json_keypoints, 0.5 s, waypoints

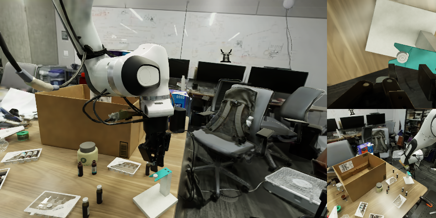R 453 -220 147, -6 -13 -99, 94 -35 -1, 26. Camera 27 -302 449, 95 17 -27, 20 -97 9
{"arm": {"points": [460.8, -205.1, 266.1, 431.7, -212.3, 147.7, 474.9, -228.5, 147.0]}}

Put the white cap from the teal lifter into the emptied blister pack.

{"arm": {"points": [458.1, -204.1, 238.8, 430.2, -210.7, 119.9, 474.0, -227.6, 119.8]}}
